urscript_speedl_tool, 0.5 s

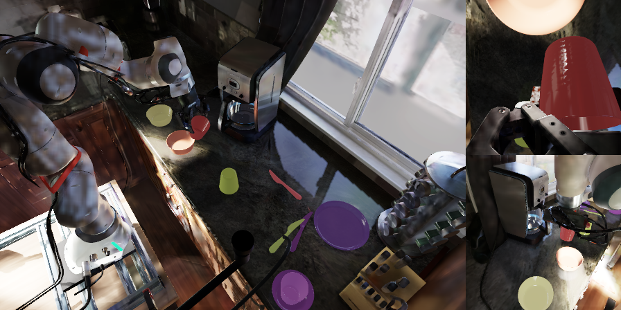R -132 773 814, 27 93 -24, 65 1 76, 74. Camera 915, 0 76 65, 100 0 0

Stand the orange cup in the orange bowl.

speedl(in_tool([0.100, -0.037, -0.039, -0.05, -0.40, -0.08]), a=5)
rq_move(159)
